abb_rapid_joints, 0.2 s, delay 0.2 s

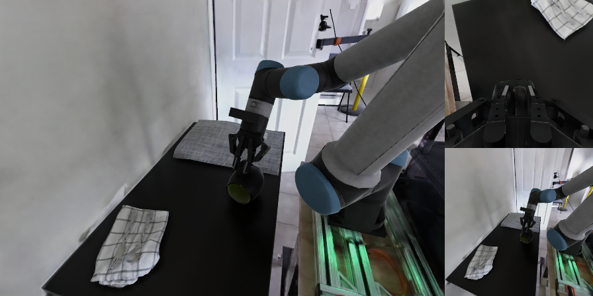R joints -225 -110 145 -110 -64 -121, 325 13 135, 15 46 -87, 95 -30 0, 26. Camera 205 523 533, 28 -79 -54, -95 -32 -3
MoveAbsJ [-225.5,-109.9,144.6,-110.3,-64.3,-121.2], vmax, fine, tool0;
g_MoveTo 26.3;

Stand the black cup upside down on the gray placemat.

MoveAbsJ [-226.3,-109.8,145.0,-109.9,-63.7,-122.0], vmax, fine, tool0;
g_MoveTo 26.2;
